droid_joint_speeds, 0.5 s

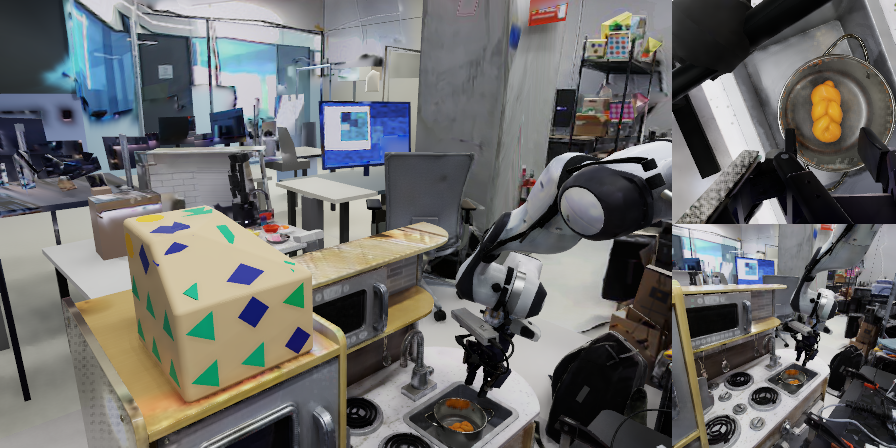R joints -4 54 -18 -98 53 139 50, 601 -182 87, 11 30 -95, 94 -34 0, 51. Camera 63 674 777, 75 -60 -28, -62 -78 0

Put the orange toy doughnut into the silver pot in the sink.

[0.00, 0.00, 0.00, 0.00, 0.00, 0.00, 0.00, 0.43]
